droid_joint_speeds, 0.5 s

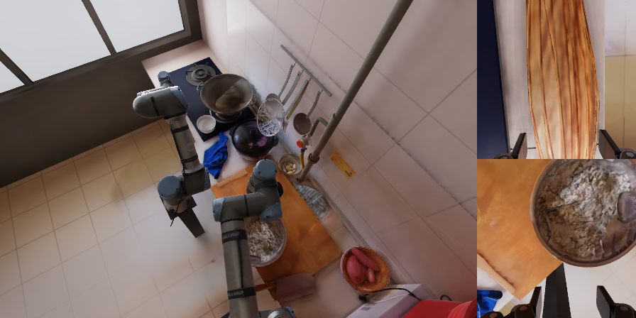R joints -23 -88 -93 -87 97 111, 287 54 381, -10 6 -99, -70 -71 3, 56. L joints -12 -136 -83 -51 90 171, 274 1017 14, 0 0 -100, -100 5 0, 72. Camera 58 -215 1419, 25 40 -88, 85 -52 0

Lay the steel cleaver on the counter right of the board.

[0.00, 0.00, 0.00, 0.00, 0.00, 0.00, 0.36, -0.01, 0.17, -0.03, -0.15, 0.00, -0.23, 0.18]
